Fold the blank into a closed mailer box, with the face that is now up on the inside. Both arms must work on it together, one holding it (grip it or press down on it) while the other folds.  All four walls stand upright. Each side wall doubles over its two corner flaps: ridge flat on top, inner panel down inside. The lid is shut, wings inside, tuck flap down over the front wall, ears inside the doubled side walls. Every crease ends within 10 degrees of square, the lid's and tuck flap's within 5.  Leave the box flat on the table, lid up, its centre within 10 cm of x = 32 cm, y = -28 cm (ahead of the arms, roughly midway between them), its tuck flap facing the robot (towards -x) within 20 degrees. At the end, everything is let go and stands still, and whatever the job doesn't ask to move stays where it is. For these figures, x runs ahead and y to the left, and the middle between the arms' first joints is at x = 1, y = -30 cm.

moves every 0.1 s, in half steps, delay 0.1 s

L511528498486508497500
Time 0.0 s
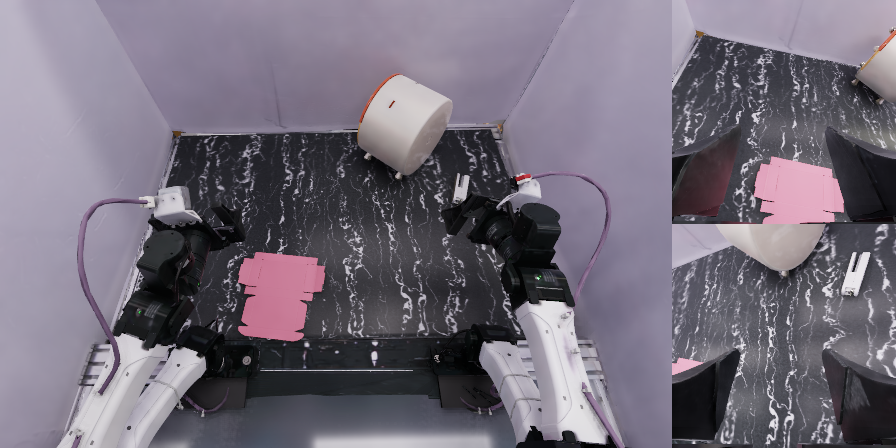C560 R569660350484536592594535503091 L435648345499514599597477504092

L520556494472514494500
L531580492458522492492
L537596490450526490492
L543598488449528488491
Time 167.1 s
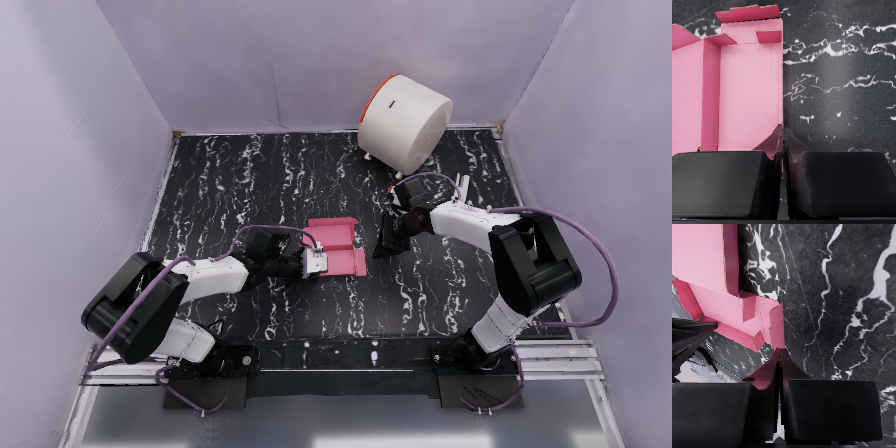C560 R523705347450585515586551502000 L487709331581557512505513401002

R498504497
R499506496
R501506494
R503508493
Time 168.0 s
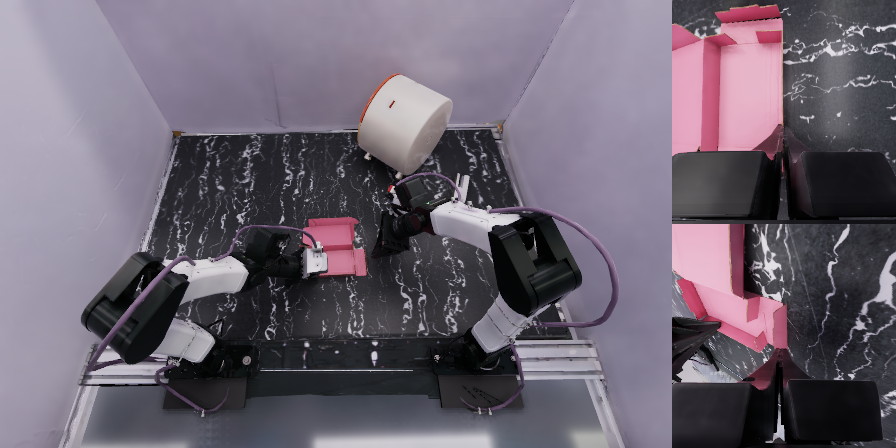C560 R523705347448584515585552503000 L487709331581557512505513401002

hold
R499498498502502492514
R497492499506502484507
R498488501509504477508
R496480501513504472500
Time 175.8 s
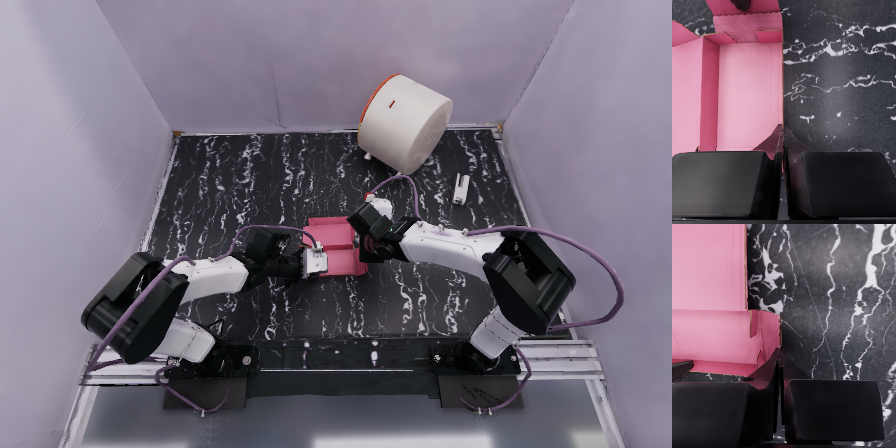C560 R517706346488587548599511504001 L487709331581557512505513401001

R471478500499502524500
R474480501497502521500
R474482501498502518500
R477482501497502517500
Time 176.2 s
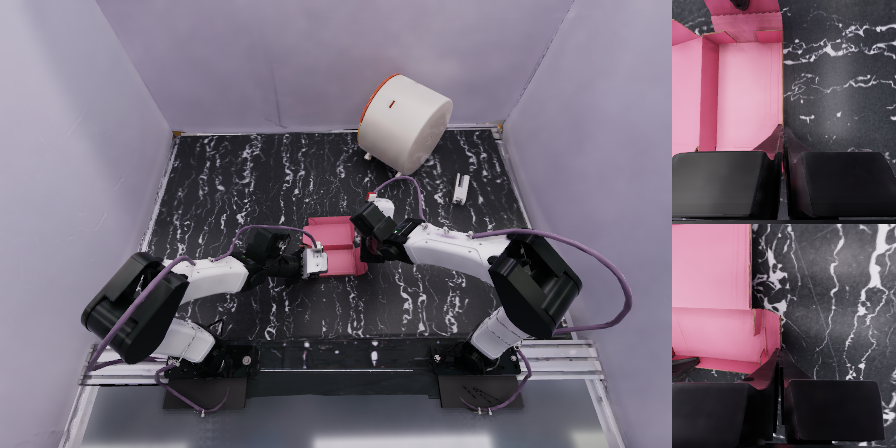C560 R517705346485586549599515504001 L487709331581557512505513401001

R478482503498504516500
R478482503498504516500
R478482503498502516500
R479484502498502516500
R483488504498502511500
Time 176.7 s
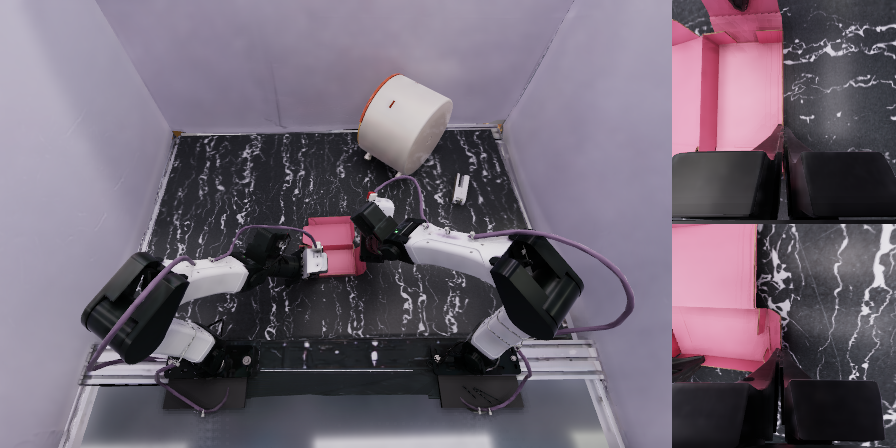C560 R515704346481585549598520504001 L487709331581557512505513401001

R492494503499502506500
hold
R504500502
R504500502
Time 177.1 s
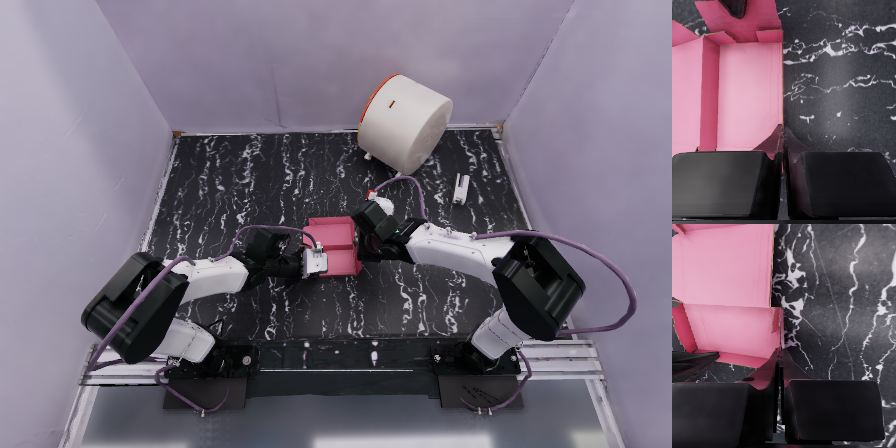C560 R513703346478585548597524503001 L487709331581557511505513401001

R504500502
R505500504
R507500503
R505500504
R504500502
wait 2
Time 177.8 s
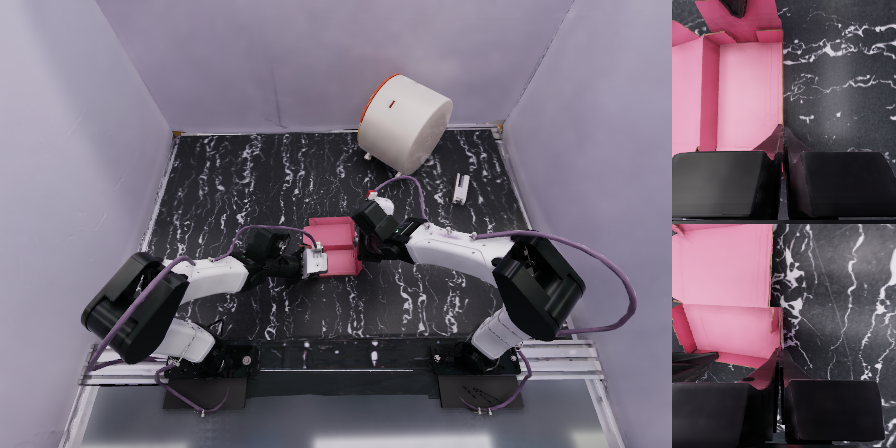C560 R514703345479585548597523503001 L487709331581557511505513401001

hold
hold
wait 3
R495498503504500499514
R491496504507502500511
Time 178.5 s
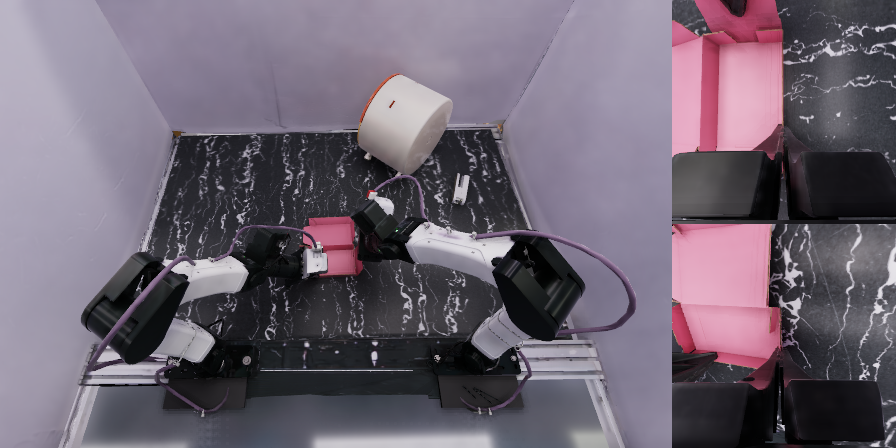C560 R514703346479585548597522503002 L487709331581557511505513401001

R488494503510504501521
R483494499511502502511
R476494497512502504519
R476494499513502506512
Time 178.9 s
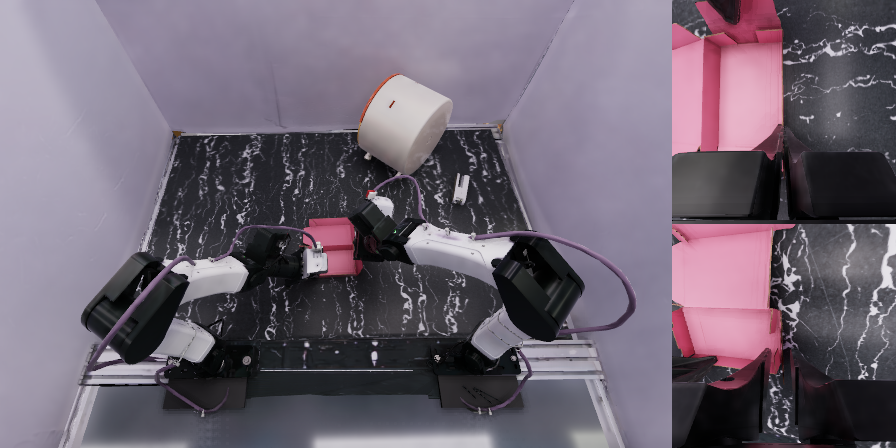C560 R513702346482584552598520502026 L487709331581557511505513401002

R466496499511502505508
R456500498506502506500
R446502498
R438504498
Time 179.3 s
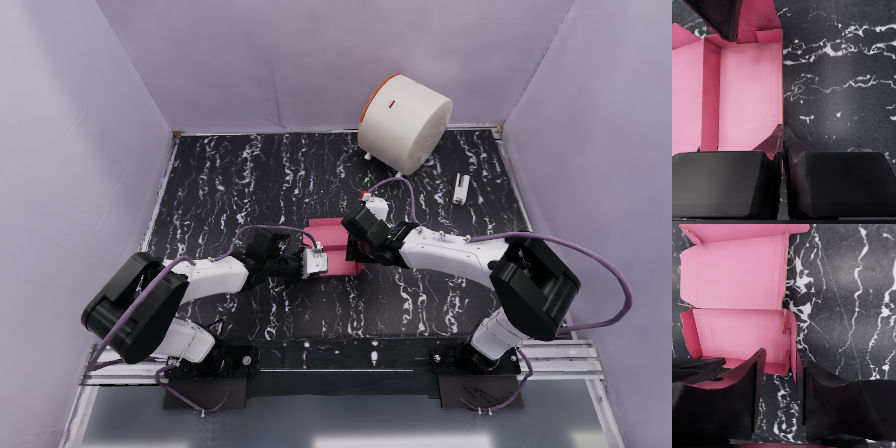C560 R508702346482581555598520503034 L487709331581557511505513401002

R457502497
R475502495
R491504494
R505498497499502503495
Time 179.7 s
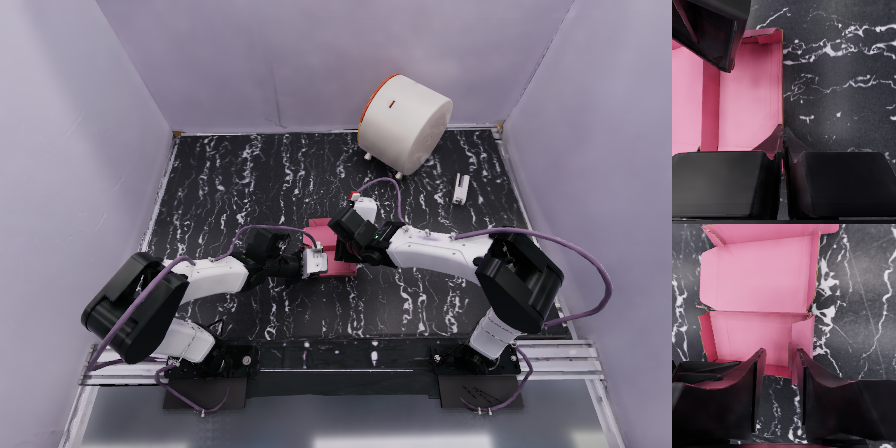C560 R504702347481581556598521502034 L487709331581557511505513401002

R514494496499500503495
R521490496
R519490492
R523492492502498492500
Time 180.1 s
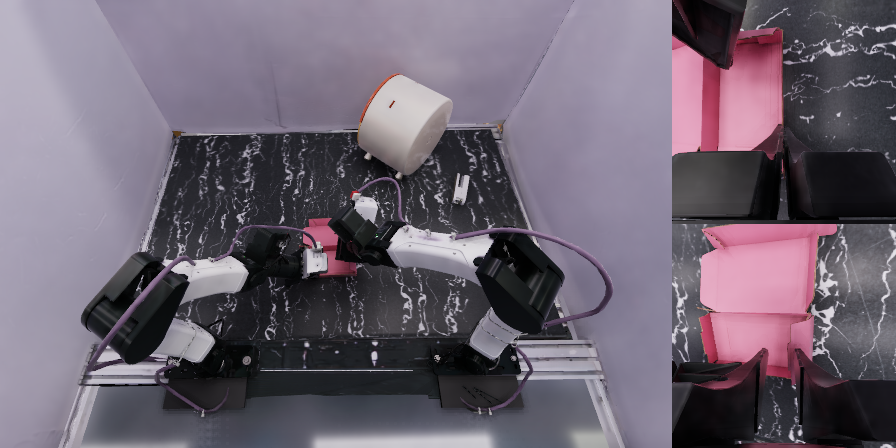C560 R504700347481580557597522502029 L487709331581557511505513401002

R527502487503498483500
R531506484504498478500
R531504489507498474493
R527502489507498471493
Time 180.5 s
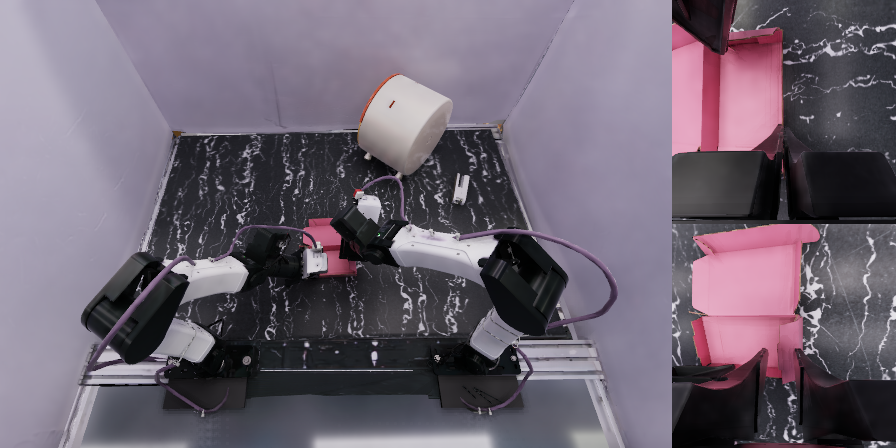C560 R508701347487580558599515500027 L487709331581557511505513401002

R522500490507498474495
R517502493506498479500
R516510492502496484500
R513512491499496488500
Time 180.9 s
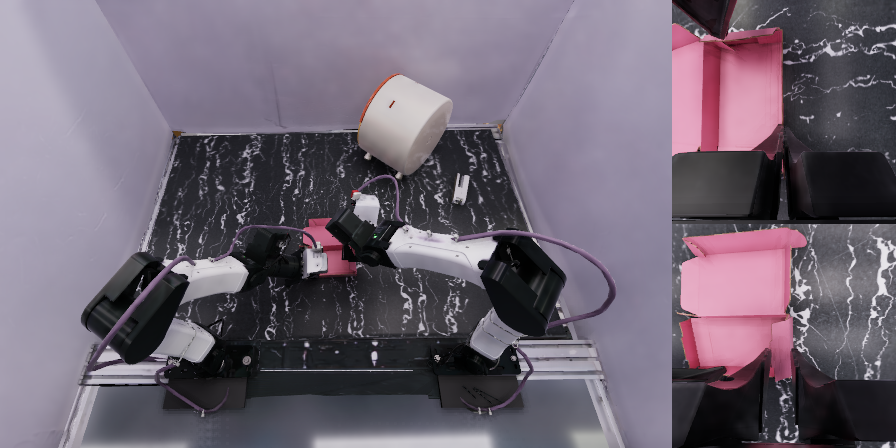C560 R509699347494579561600507501023 L487709331581557511505513401002

R508512490499496491500
R505512489497496492500
R505510489498496494500
R503510491497496495500
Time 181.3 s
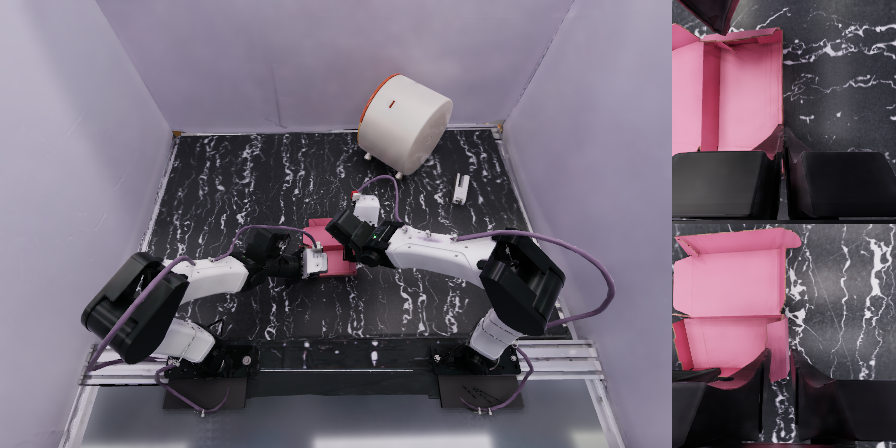C560 R510700347495579561600505501023 L487709331581557511505513401002

R503506493
R504506495
R502504496
R502504496
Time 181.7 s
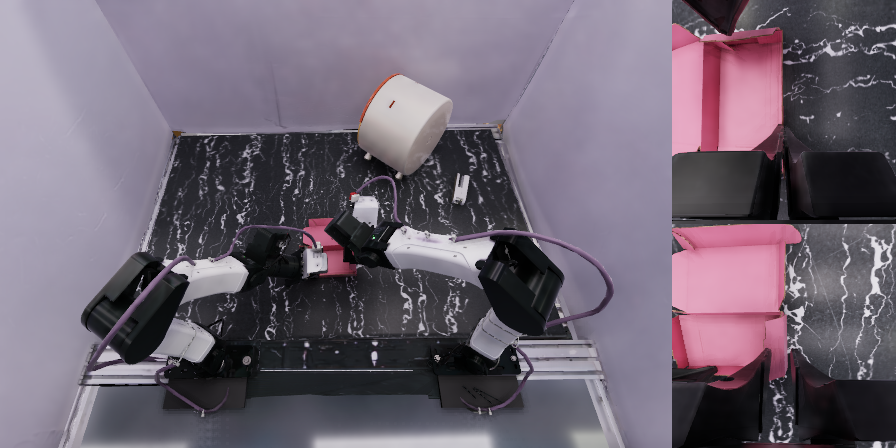C560 R510700346496579561600503503023 L487709331581557511505513401002

R501504497
R501504497
R501504497
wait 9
R501492502499500498510
R502482503495500496510
R499482517494500494508
R495480532492500496500
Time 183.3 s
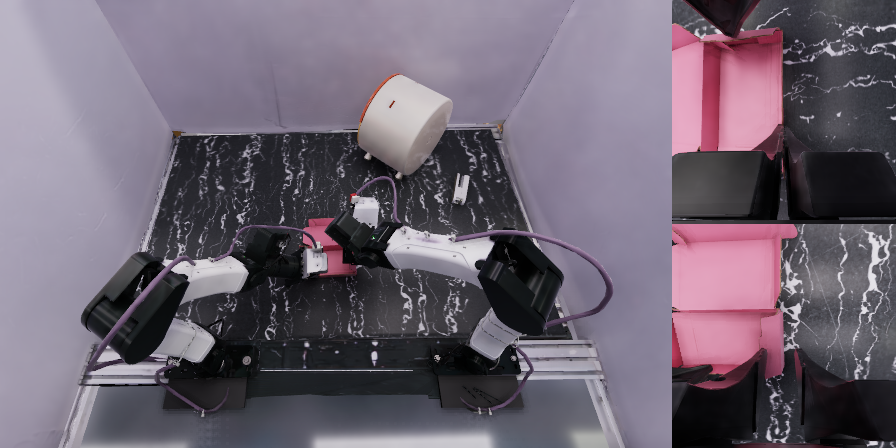C560 R511701345498581559600500503032 L487709331581557511505513401002

R491482547493500497500
R496486551493500497500
R497486550493500497500
R496486548493498497500
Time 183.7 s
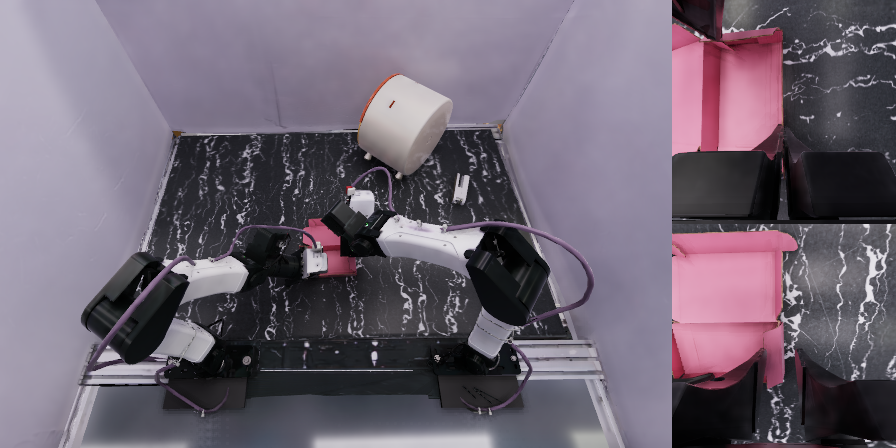C560 R511701351501583556600497502033 L487709331581557512505513401002

R494484549492498498500
R494484549492498498500
R494490545492498498500
R495496539493498497500
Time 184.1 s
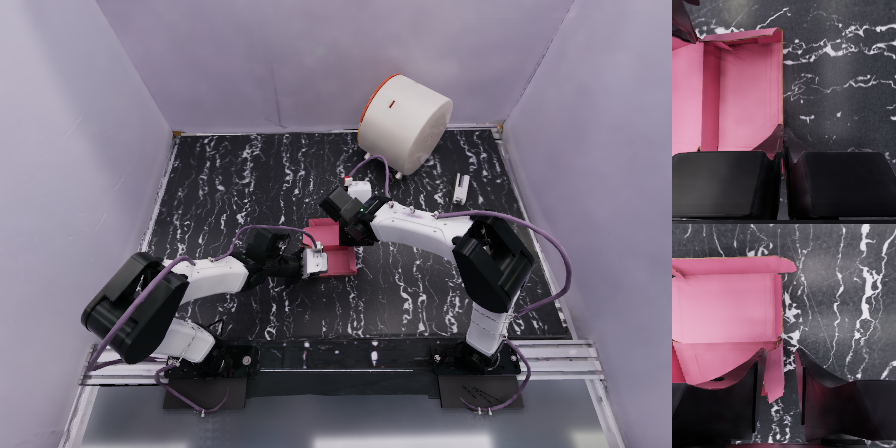C560 R510701358503585552600495502033 L487709331581557512505513401002

R496500537492498496500
R496500537492498496500
R495498539493500497500
R497498538493500497500
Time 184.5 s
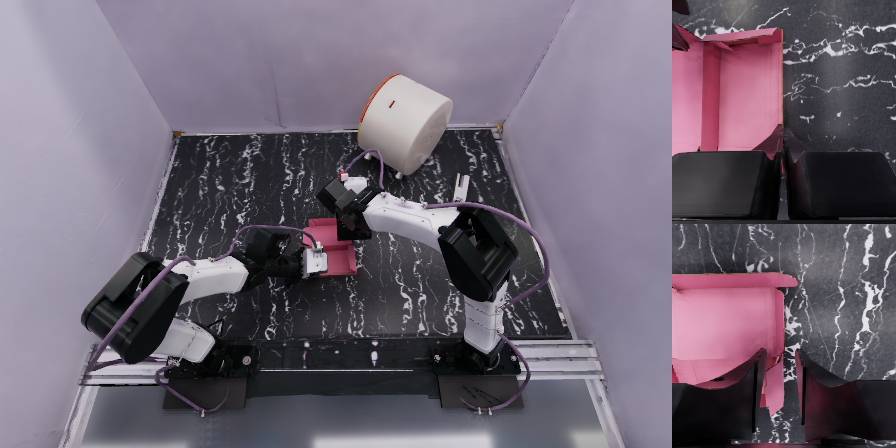C560 R509704362506587548600491503033 L487709331581557512505513401002

R496498537493500497500
R497498535493500497500
R498496530
R500496522
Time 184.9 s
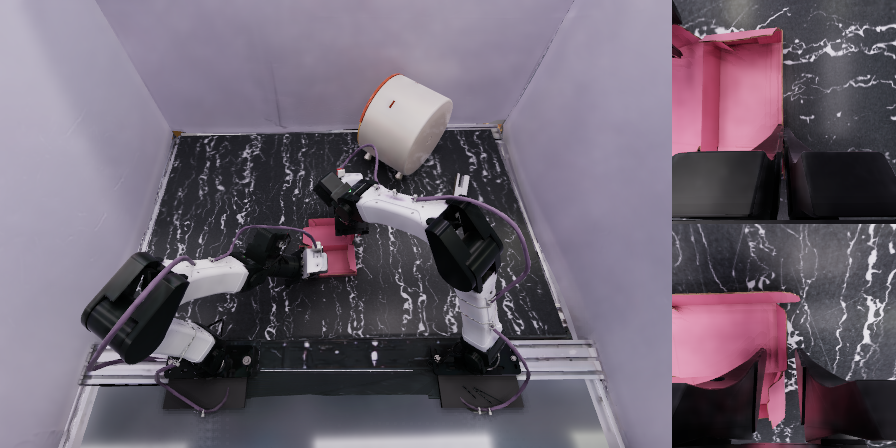C560 R509706365509589545599489503033 L487709331581557512505513401002

R499496517
R497498517499500503494
R495502518501500504494
R493498519502500503495
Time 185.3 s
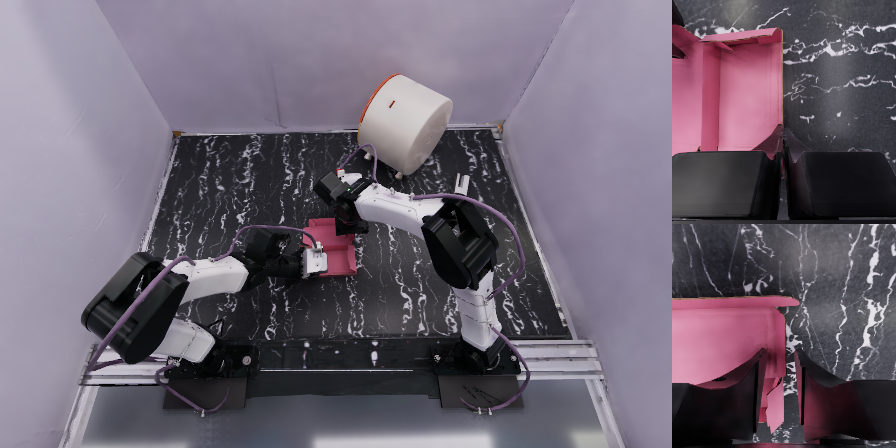C560 R509708365510590543599487504027 L487709331581557512505513401002

R493492519
R493490519503500505500
R494490521503500505500
R494490521
R493490519503502505500
R493490519503502505500
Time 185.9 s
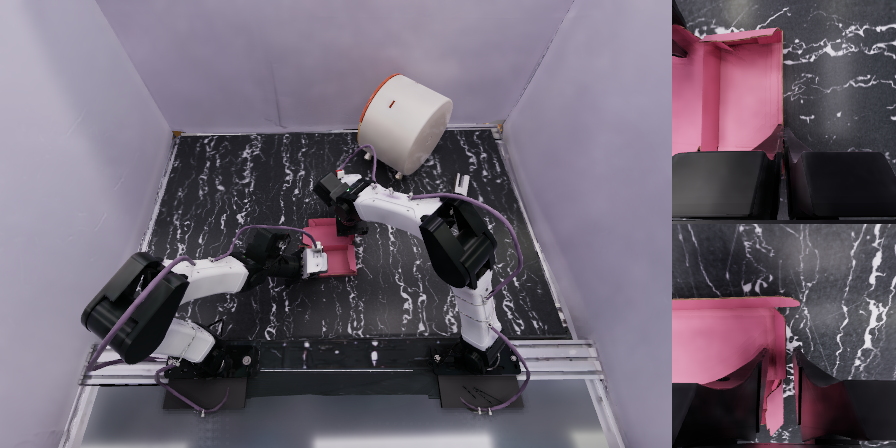C560 R509708366510590543599487504027 L487709331581557512505513401002

R493490514
R494490509
R496494505
R497496502
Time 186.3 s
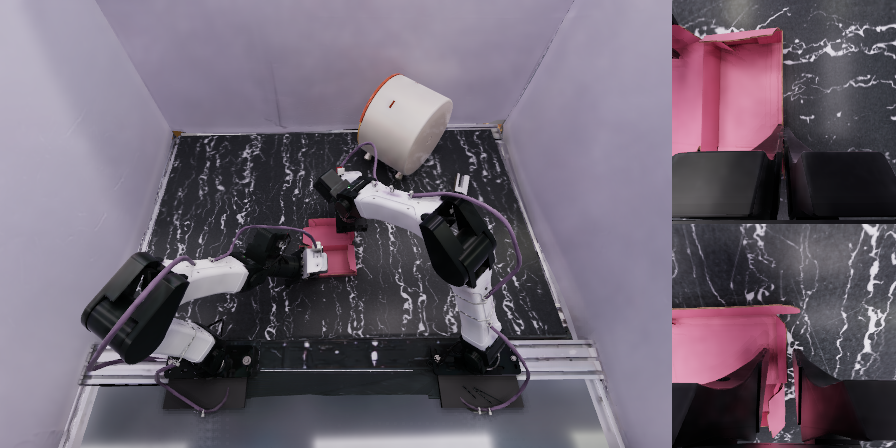C560 R509708367509589544599489503027 L487709331581557512505513401002

R498496501
R498496501
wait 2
R498498501500500500489
R498498501500500500489
R497500499500500500484
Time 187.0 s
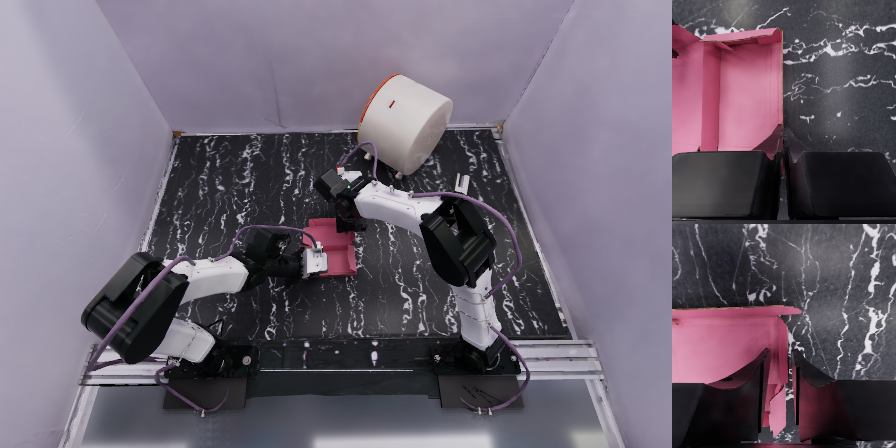C560 R508707368508589545599489503017 L487709331581557512505513401002

R499502498500500500491
R501504497499500498488
R501504497499500498495
R501504497
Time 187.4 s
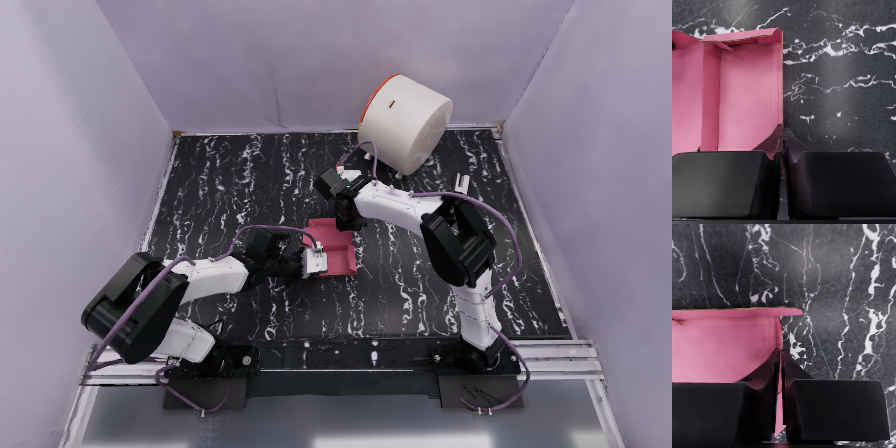C560 R508707368507589545599490504002 L487709331581557512505513401002

R502504496
R503504498
R503504498
R504504499
R504504499
R504504499
R504504499
R503504498
R504504499
R504504499
R504504499
R503504498
R503504498
R503504498
R504504499
R504502499
R504504499
R503502498
R503502498
R503502498
R503502498
R503502498
R504502499
R503502498
R503502498
R503502498
R503502498
